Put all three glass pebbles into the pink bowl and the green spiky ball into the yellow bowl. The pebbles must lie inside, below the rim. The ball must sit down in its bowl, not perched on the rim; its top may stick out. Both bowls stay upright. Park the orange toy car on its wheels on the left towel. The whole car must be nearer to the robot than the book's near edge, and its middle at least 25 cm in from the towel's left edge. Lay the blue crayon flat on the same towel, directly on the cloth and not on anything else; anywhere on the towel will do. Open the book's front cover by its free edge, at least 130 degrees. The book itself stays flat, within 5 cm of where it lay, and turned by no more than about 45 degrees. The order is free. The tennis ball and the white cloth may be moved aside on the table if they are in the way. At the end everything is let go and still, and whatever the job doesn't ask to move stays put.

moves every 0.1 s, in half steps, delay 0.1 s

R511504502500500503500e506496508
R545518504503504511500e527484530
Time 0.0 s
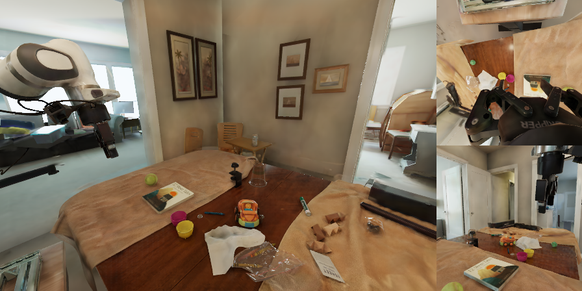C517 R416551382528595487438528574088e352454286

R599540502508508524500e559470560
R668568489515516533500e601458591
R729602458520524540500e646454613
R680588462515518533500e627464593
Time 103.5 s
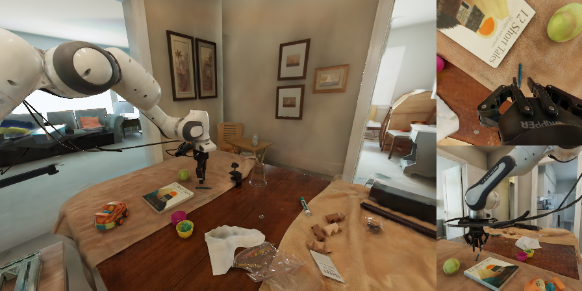C517 R479607448499600500513500599033e417488361

R506502505
R504502504
R503502506
R503502506
R503502506
R503502506
R503502506
R503504506
R504504504
R503504503
R501504501
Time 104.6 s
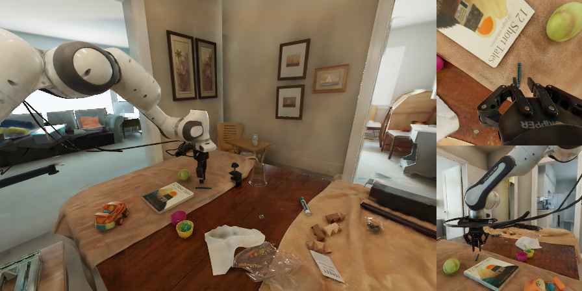C517 R480607448500600500514500599033e417488361

hold
R508500497500498500500e504502498
R525500488500492500500e513504495
R551498471499484501500e525506488
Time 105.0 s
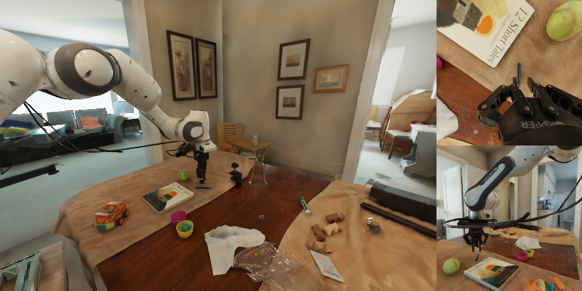C517 R481608448500600500513500599033e418489361

R582500450500474503500e540510480
R609500429500466503500e555512469
R629500410499460504500e566514461
R640500395499454504500e573516453
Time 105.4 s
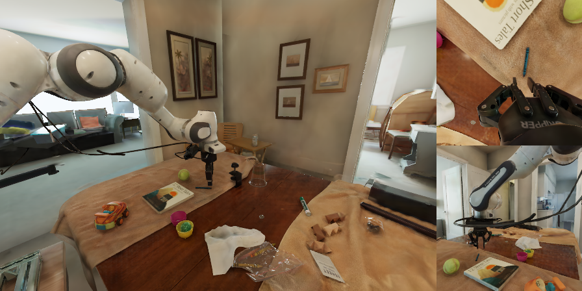C517 R493608441502600500503500600033e422490359

R641498385500450506500e576518447
R637498378499448507500e576520442
R631496373500446508500e574520438
R622496371500448508500e570520436
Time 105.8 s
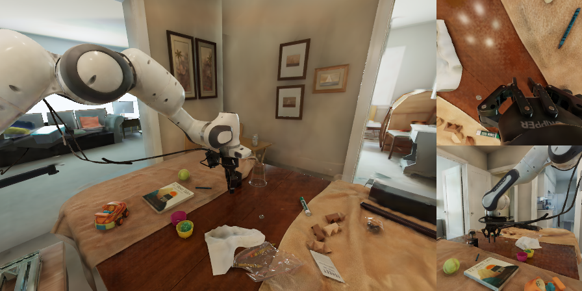C517 R517608423503600499481501598033e432492352

R610496375500450508500e564520437
R594496383502454507500e556518440
R575496401502458507500e546516447
R555496423500466506500e534512458
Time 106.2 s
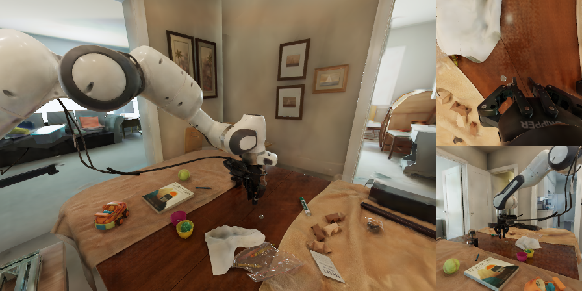C517 R537608400502600499458502591033e442495343

R531496452500474506500e524510471
R509496481500482506500e513506482
R494496497502488507500
R489496506502490507500
